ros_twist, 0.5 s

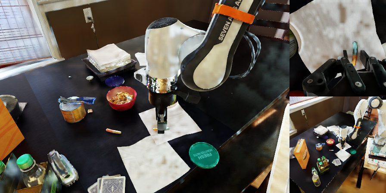R 451 103 17, -1 0 -100, -56 83 1, 32. Camera 219 491 493, 48 -63 -61, -82 -58 -4

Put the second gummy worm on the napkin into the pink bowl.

twist: {linear: {x: 0.000, y: -0.001, z: 0.001}, angular: {x: 0.00, y: 0.00, z: 0.00}}
gripper: {position: 0.032}
